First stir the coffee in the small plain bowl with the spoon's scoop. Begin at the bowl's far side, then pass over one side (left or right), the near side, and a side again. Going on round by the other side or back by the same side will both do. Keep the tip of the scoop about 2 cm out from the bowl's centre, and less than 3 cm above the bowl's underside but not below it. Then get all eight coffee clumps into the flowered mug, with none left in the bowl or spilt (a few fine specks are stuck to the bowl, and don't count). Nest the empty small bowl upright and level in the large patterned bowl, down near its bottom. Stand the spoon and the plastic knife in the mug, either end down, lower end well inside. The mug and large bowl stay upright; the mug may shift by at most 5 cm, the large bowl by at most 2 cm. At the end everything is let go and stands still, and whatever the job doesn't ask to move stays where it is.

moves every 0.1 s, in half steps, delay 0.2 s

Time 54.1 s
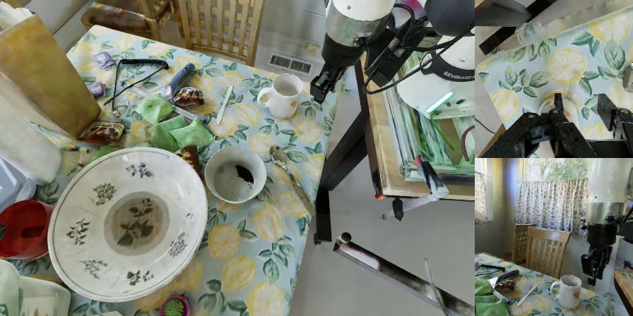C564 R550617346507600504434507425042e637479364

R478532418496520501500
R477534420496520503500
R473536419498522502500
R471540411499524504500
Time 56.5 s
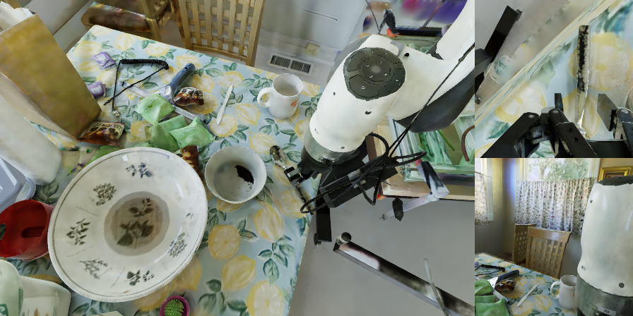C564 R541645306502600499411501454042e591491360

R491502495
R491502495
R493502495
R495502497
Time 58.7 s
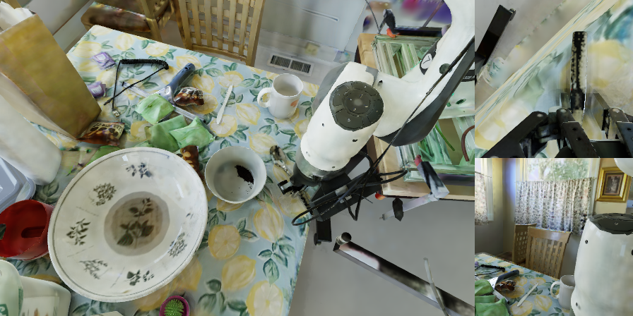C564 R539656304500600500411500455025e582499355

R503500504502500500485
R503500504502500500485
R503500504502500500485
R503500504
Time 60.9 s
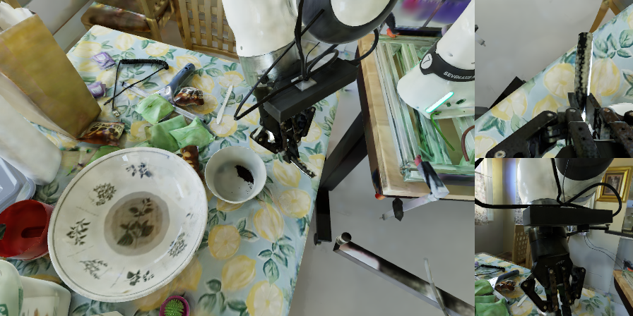C564 R525613305534582454417504445015e590491381

R421438467441488466490
R440452474452490474490
R444458477456490476490
R451462479460490477490
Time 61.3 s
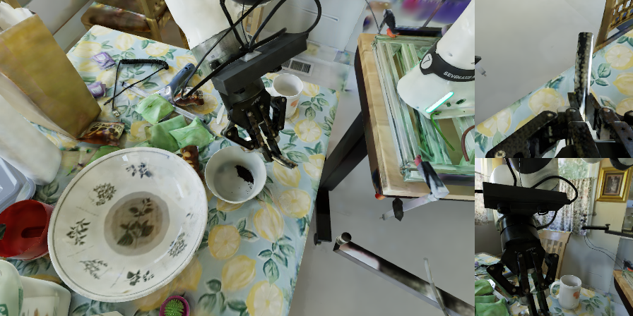C564 R516607302546566441419504441015e578502389

R453460478463490479490
R453468482465490483490
R458476488470492486490
R462480491474492489490
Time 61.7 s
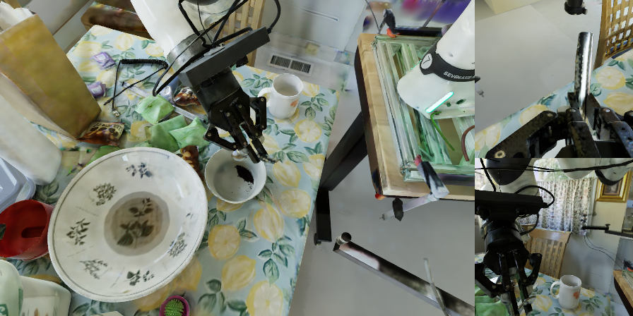C564 R511605300555551433421504438015e569514394

R467480493477494491490
R473478496479494495490
R477482497483494496490
R482484501486496498490
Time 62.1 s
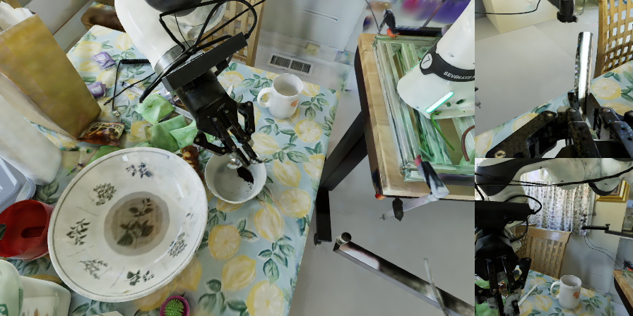C564 R507606299559541430423503436015e563524394

R486484502488496500490
R488480502490496501490
R490476503492496503490
R492474503492496503490
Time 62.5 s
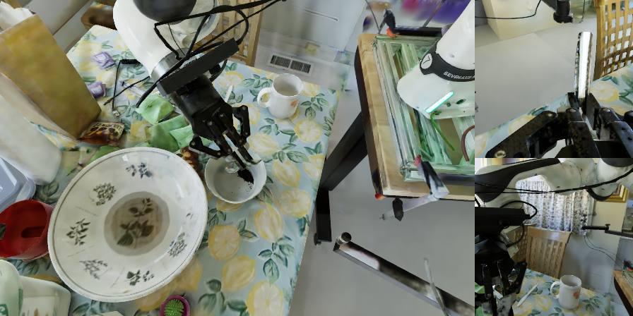C564 R505607298560537429423503436015e561528394

R493472505492496503490
R493474505492496503490
R493476505494496503490
R494482503
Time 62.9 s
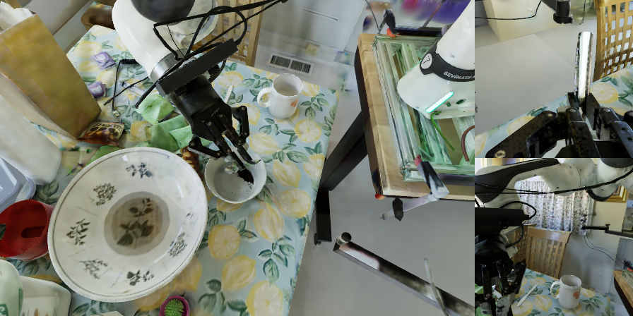C564 R505607298561536429424502435015e560529394

R498490498
R500496498
hold
hold
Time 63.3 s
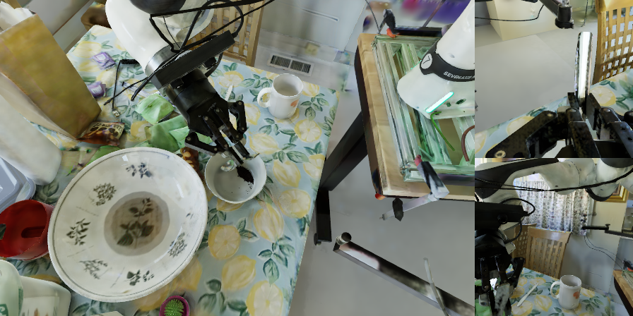C564 R504604299561536430425500434015e560529393

hold
hold
hold
hold
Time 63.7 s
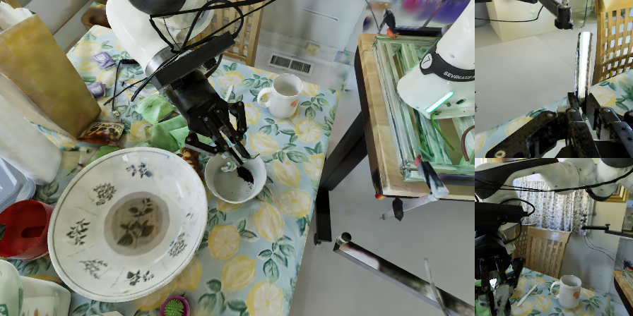C564 R504604299561535429425500434015e560529393

R502528500498500500490
R502558502498498500490
R502556500
R499572496
R495582495496500501490
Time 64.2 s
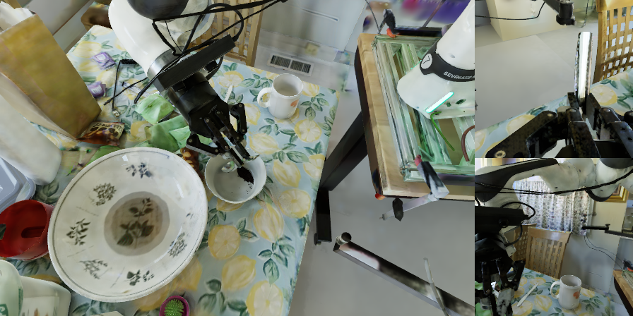C564 R505607300562535430425500434015e560530393

R491580493
R489576493
R486558486
R483544478500500502490
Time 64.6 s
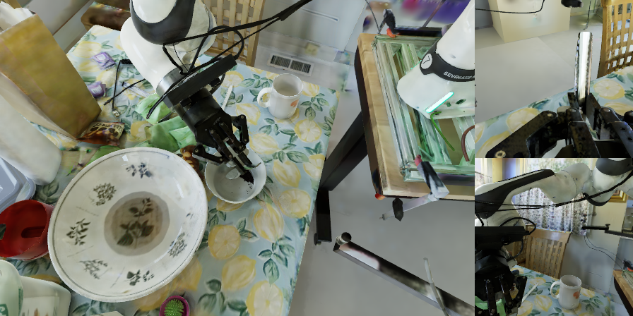C564 R506617300563532429426500433015e558535392

R484528472498500500490
R489518467498500498490
R500512470495500497490
R509508475493500495490
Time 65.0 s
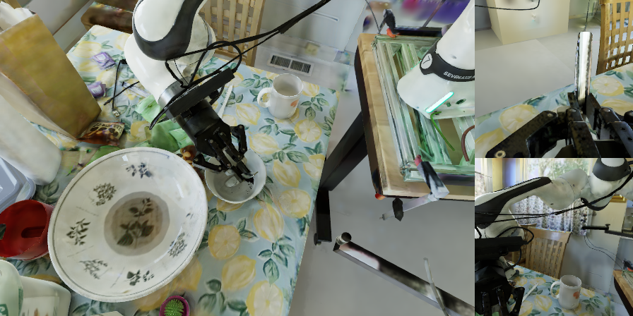C564 R505621297563531429425499433015e556540390

R518502483493502493490
R525498488491502493490
R532496500491502493490
R538494509493502495490
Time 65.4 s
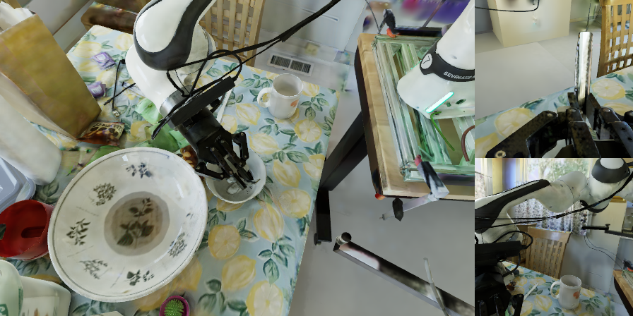C564 R507623294564529429426499433015e555542389

R537494521
R536492529498502500490
R529490532501502504490
R523492535505502505490
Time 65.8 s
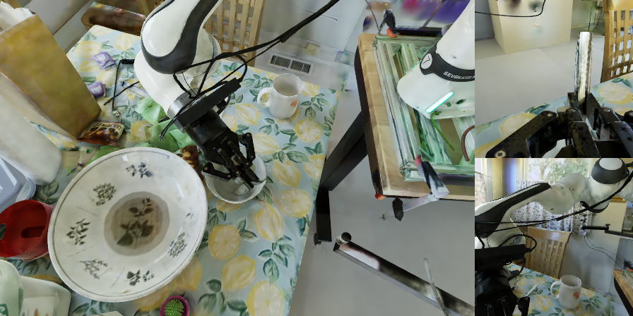C564 R510623296565525428426499433015e556541391

R513496533509502509490
R506500529512502511490
R495504523512502512490
R489510520514500512490
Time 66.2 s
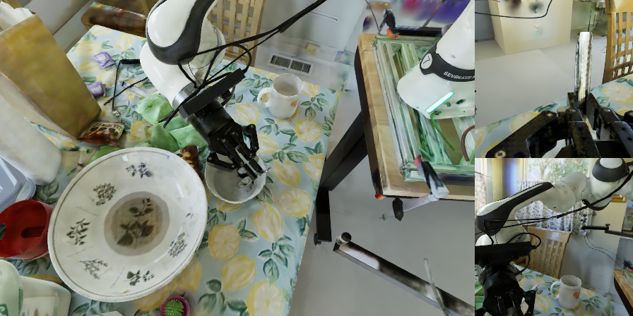C564 R512622300564525428426499433015e557539394

R481514511514500512490
R476514503514498510490
R470514490511498509490
R467514480509498507490
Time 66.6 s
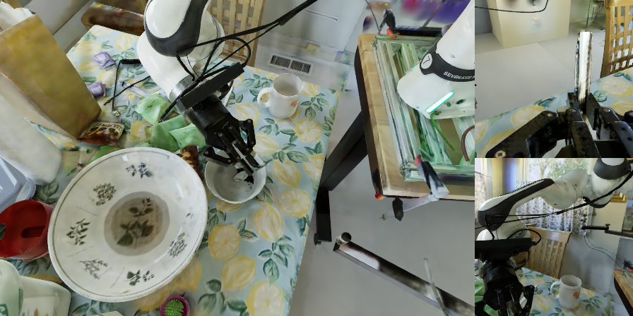C564 R510622302563529428425498434015e558537394

R475490481508498503490
R482466486508500501490
R491432495506500499490
R496404501
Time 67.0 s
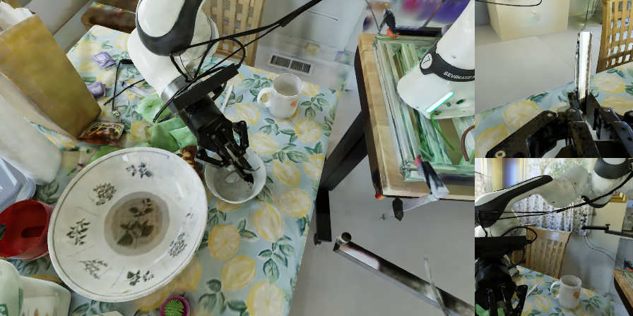C564 R506621300562533429425497433015e557536392

R511376519506498499490
R523360537506498499490
R541390561506496499490
R557428579506494499490
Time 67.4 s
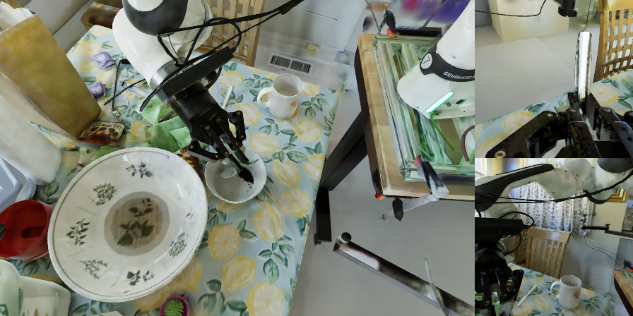C564 R504608300563533430426497432015e559531391

R569462587506494497490
R562484566504496497490
R563494564504494499490
R566498568504492501490
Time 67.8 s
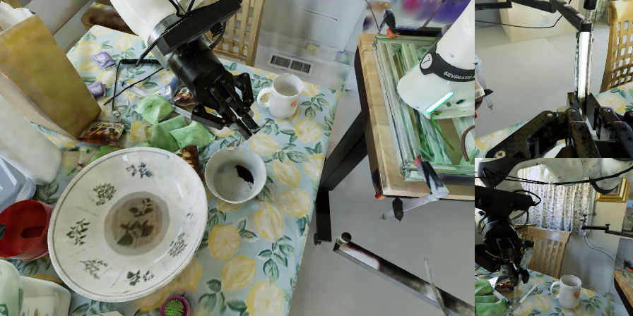C564 R508596310565534432429498430015e564521395

R571498577504490501490
R562500568506490503490
R563500574507488505490
R568500579509488505490
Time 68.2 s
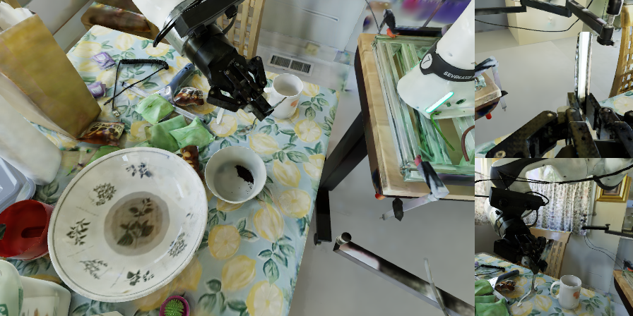C564 R515595319567533434430498428015e569517398

R573500587509486505490
R563502574509488505490
R565502576509488505490
R568502579509488507490
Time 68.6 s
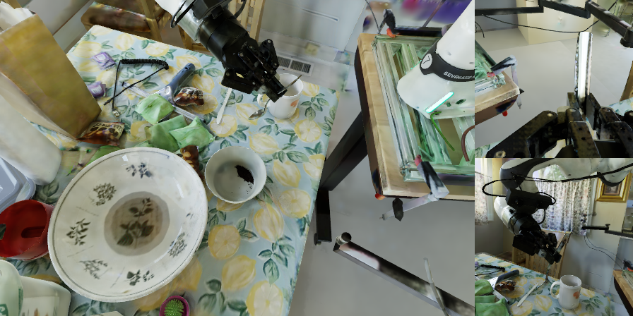C564 R522593329570533437434497425015e573512401

R575504586509486507490
R565504574509488505490
R565508576509488505490
R568510579509488505490
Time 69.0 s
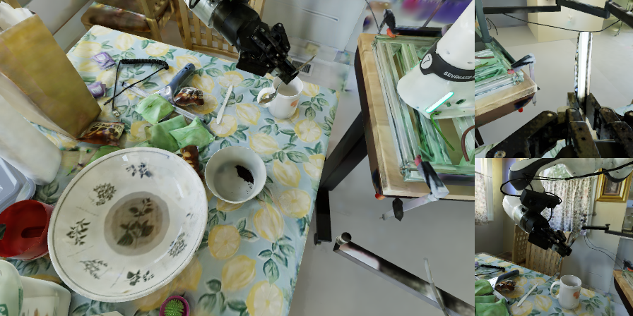C564 R528592339572535440437497422015e577508402

R570512583509488505490
R565512572507490505490
R559514564507490505490
R554516555506492503490
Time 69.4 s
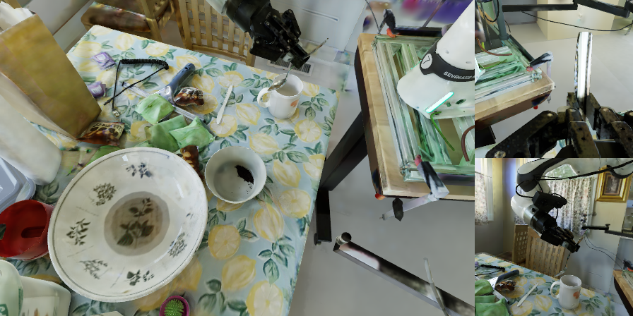C564 R535592349574536444440497420015e582504403

R549518548506492503490
R544516542506492503490
R539516537506492503490
R537514533506492503490
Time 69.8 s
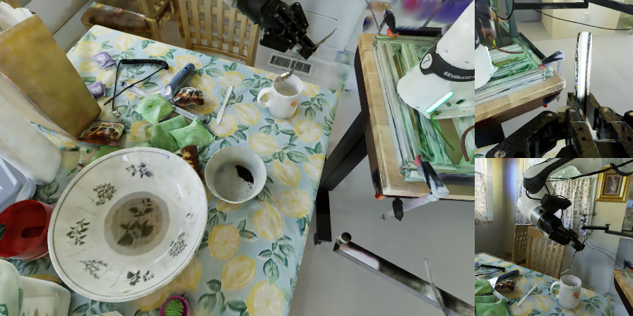C564 R539594356575537445442497419015e585502404

R534512530506492503490
R532514526506492503490
R530518524506494503490
R528522524506494503490
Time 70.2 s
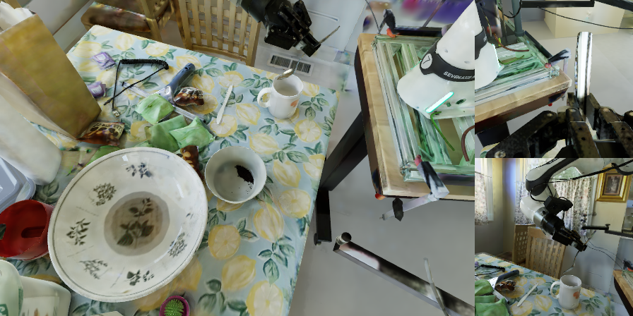C564 R542595359576537446443497418015e586501404

R525520521506494503490
R523518517506494503490
R520514513506496503490
R518514514506496503490
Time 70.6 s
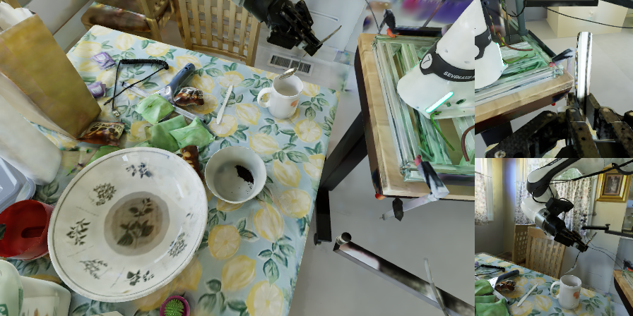C564 R543596361576537447444497417015e586501404

R518512514506496503490
R518512512506496503490
R513510508505496503490
R508508503
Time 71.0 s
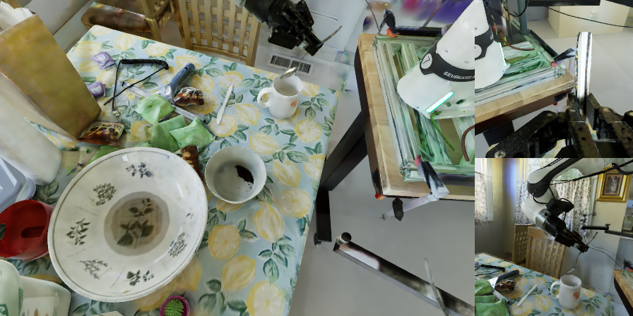C564 R544596362577537448444498417015e586500404

R504506499
hold
hold
hold
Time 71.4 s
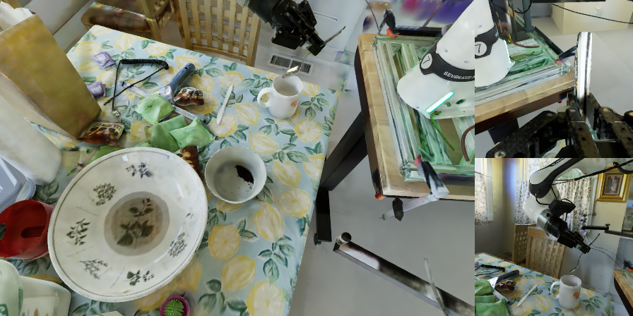C564 R546597363577539449445499416015e587500404

hold
hold
R498530498498504498490
R498560498498506498490
R500586498497506496490
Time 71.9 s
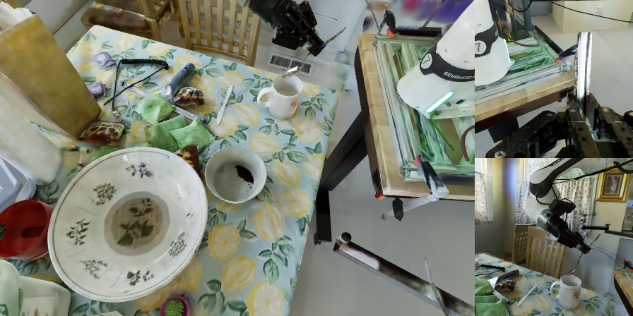C564 R546598363577540450445499416015e587500404

R500602498495506495490
R500590498495504495490
R497588494495502495490
R495588495
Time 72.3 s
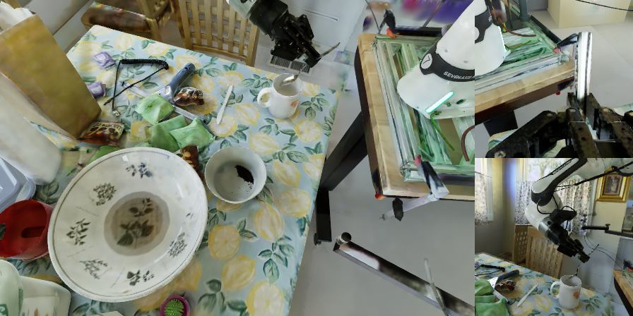C564 R546608363575541447443498418015e585502407

R493578493
R493568493
R491546495
R490528497
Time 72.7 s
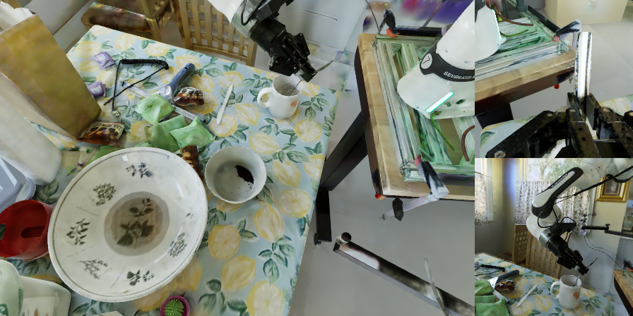C564 R547619363574540446442498419015e582508410

R488516500499500496525
R488512500499500496525
R488512500499498496525
R490512499499498496516
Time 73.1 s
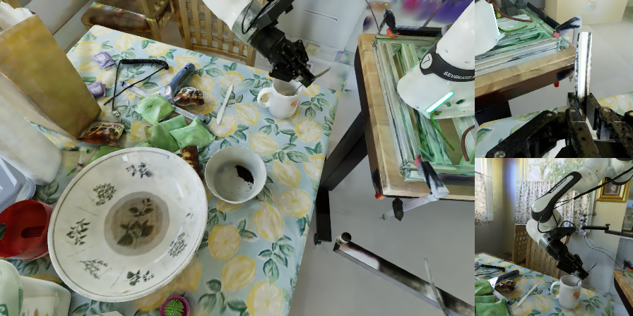C564 R547622362574540446442497419024e580510411

R492512497499498496508
R495508497
hold
R502496502
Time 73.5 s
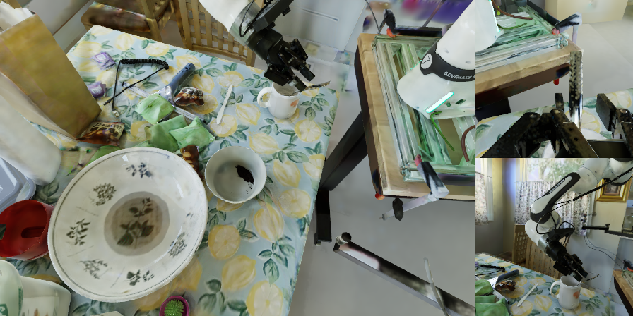C564 R546623362574540446442498418040e579511410

R503494504
R503494504
R502494502
R502496500
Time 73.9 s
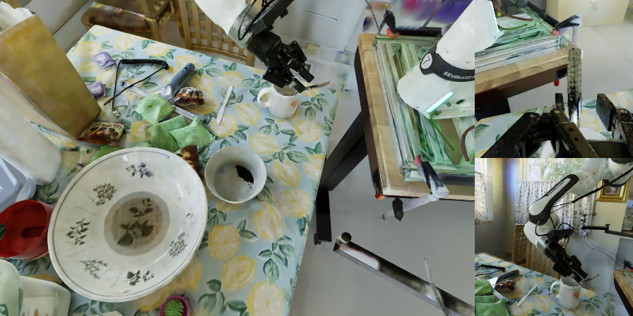C564 R545624362575538446443498418040e577513410

R482478515
R462460530
R435444537503500506500
R417436540503500510500
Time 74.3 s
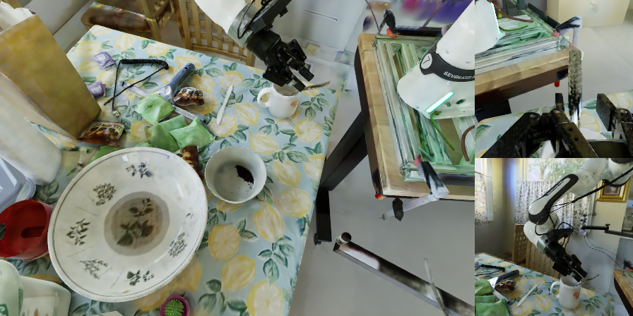C564 R545622363576538446443498418040e577513410

R418462505507496523500
R423488470511492535500
R435512438514490544500
R441526423515488550500
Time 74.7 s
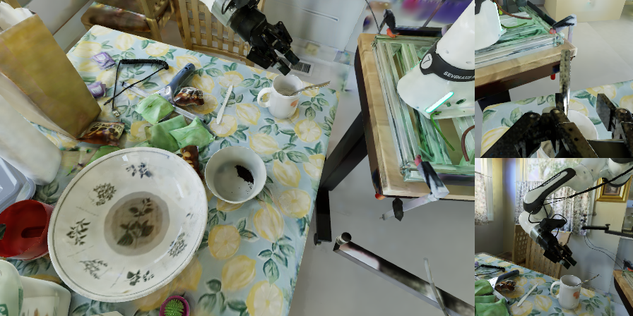C564 R532615367572544447443494418040e577512408

R463524440512490541500
R468526446511494539500
R464530446509496539500
R460530447509498539500
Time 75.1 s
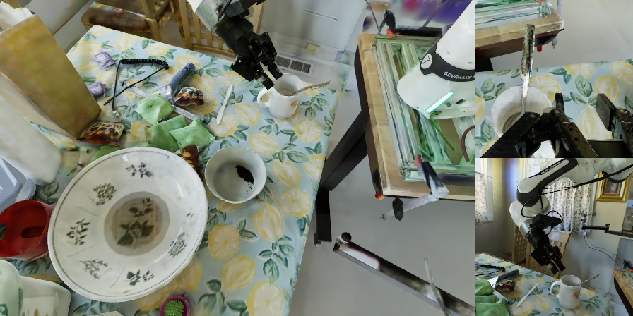C564 R523617357565559452448488415040e577509403

R457530441510496543500
R453528436513494547500
R465522448512494541500
R465518450514494542500
